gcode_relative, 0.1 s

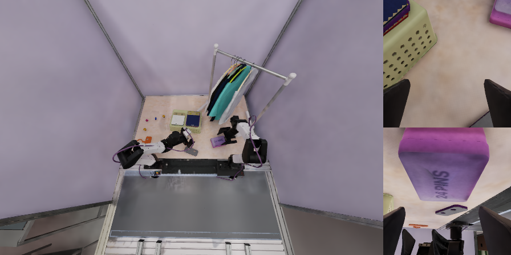R 196 -231 80, -4 29 -96, -97 -24 -3, 92. L 209 21 85, 50 -78 -37, -84 -55 2, 91. Camera -164 -15 962, 47 3 -88, 1 -100 -3

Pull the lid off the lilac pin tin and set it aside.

T1 G91 G1 X0.7 Y0.2 Z-0.4 A0.0 B0.2 C0.0 S91.8
T2 G91 G1 X-6.2 Y-17.5 Z-9.4 A-0.2 B-0.3 C-2.8 S91.3
